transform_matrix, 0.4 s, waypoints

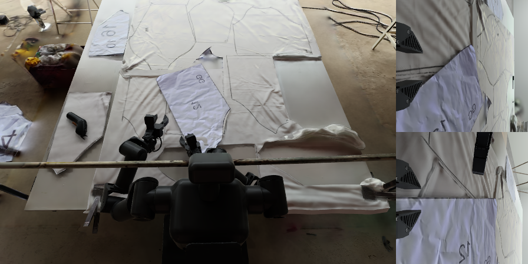R 441 108 28, 80 35 -50, 40 -92 0, 34. L 552 255 82, 89 -7 -45, -8 -100 0, 44. Camera -194 37 1166, 51 0 -86, -1 -100 0
right matrix: 0.454 0.401 0.796 0.441 0.202 -0.916 0.347 0.108 0.868 0.003 -0.497 0.028; gripper: 0.034
left matrix: 0.445 -0.081 0.892 0.552 -0.039 -0.997 -0.071 0.255 0.894 -0.003 -0.447 0.082; gripper: 0.044

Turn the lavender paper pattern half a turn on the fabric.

right matrix: 0.372 0.389 0.843 0.438 0.158 -0.921 0.355 0.089 0.915 0.001 -0.404 0.073; gripper: 0.040
left matrix: 0.460 -0.130 0.878 0.548 -0.055 -0.991 -0.119 0.204 0.886 0.007 -0.463 0.078; gripper: 0.045
